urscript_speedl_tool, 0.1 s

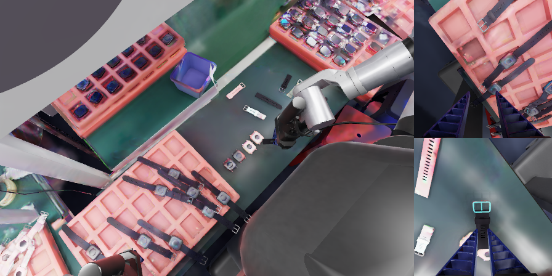R 254 817 280, 1 100 1, 2 1 -100, 18. L -171 696 -126, 0 100 -1, -27 1 96, 44. Camera 862, 0 94 33, 100 0 0

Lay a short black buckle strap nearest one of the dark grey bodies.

speedl(in_tool([-0.079, 0.116, 0.000, -0.02, -0.01, 0.70]), a=5) # right
rq_move(255) # right
speedl(in_tool([0.000, 0.000, 0.000, 0.00, 0.00, 0.00]), a=5) # left
rq_move(148) # left
